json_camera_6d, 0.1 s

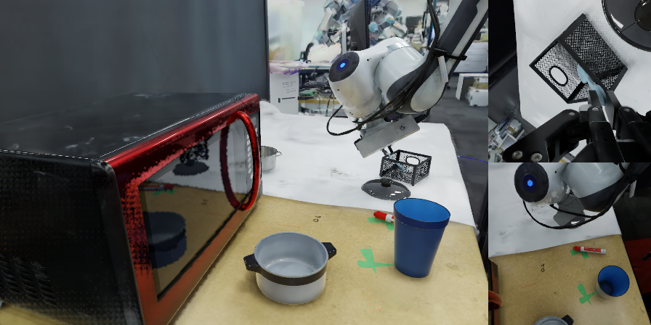R 396 -36 893, 56 48 68, -82 46 35, 13. Camera 394, -4 -94 -35
{"arm": {"position": [0.396, -0.036, 0.893], "rotation": [0.147, 0.747, -0.648, -0.815, 0.463, 0.348], "gripper": 0.013}}

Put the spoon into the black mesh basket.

{"arm": {"position": [0.399, -0.041, 0.894], "rotation": [0.155, 0.747, -0.646, -0.805, 0.474, 0.356], "gripper": 0.025}}
